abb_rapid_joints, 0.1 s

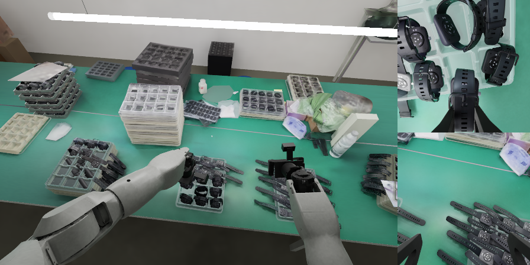R joints 6 -8 -1 97 -1 -40 1, 589 -291 267, 77 -7 -63, 1 -99 12, 90. L joints 38 25 -70 -62 -32 17 64, 568 120 115, 0 1 -100, -94 33 0, 19. Torso joints -30. Base. Camera 158 59 1001, 63 0 -78, 0 -100 0
T_ROB_R: MoveAbsJ [6.4,-7.9,-1.1,97.3,-0.7,-40.4,0.7], vmax, fine, tool0;
T_ROB_R: g_MoveTo 89.6;
T_ROB_L: MoveAbsJ [38.4,25.3,-70.3,-62.0,-32.5,16.6,63.7], vmax, fine, tool0;
T_ROB_L: g_MoveTo 18.7;
Set_torso [-30.0];
Set_base [0.0,0.0,0.0];

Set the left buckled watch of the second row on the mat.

T_ROB_R: g_MoveTo 89.4;
T_ROB_L: MoveAbsJ [38.3,25.5,-70.1,-62.5,-32.3,16.6,63.7], vmax, fine, tool0;
T_ROB_L: g_MoveTo 8.0;
Set_base [0.0,0.1,0.0];
